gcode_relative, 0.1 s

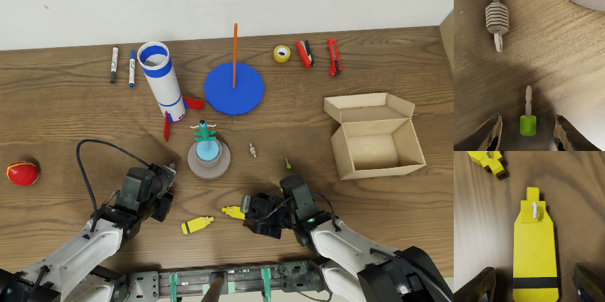R 163 -89 14, 18 69 -70, 97 -25 1, 54. L 235 142 15, 42 -25 -87, -52 -86 0, 34. Camera 54 -25 835, 34 -2 -94, -7 -100 0

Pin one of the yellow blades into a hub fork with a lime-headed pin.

T1 G91 G1 X-0.4 Y0.8 Z1.4 A0.3 B-0.3 C0.2 S49.8
T2 G91 G1 X1.1 Y-0.6 Z1.7 A-0.2 B-0.2 C0.0 S30.8
